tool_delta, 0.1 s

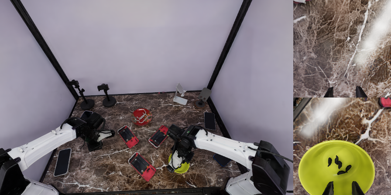R 149 750 235, -10 99 -10, -74 -1 68, 25. L -299 724 303, 5 100 5, 48 2 -88, 33. Camera 826, -2 73 68, 100 3 0

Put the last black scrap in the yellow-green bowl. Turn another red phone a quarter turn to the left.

R537520463502500503501 L560491511499501552501
